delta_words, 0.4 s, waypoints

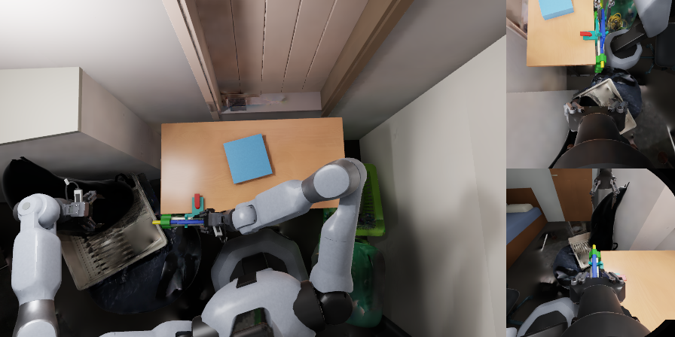R -231 1291 -27, -72 70 -4, -5 0 100, 27. L -543 1221 14, 17 99 0, 3 0 -100, 90. Camera 1363, 0 99 14, 100 0 0

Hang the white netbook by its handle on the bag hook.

R right 9 up 15 away 1 tipaway 0 open 1 L right 0 tipaway 0
